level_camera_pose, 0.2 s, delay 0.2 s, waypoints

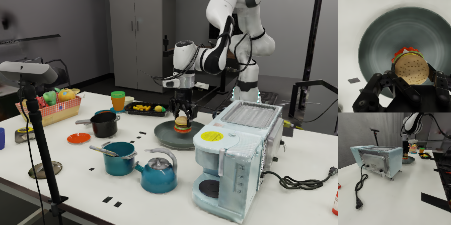R 61 484 1131, 0 100 -1, 75 0 -66, 66. Camera 555, 0 36 93, 100 0 0
R515621533500600499575500434066

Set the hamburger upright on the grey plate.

R515628532500600500575500433026
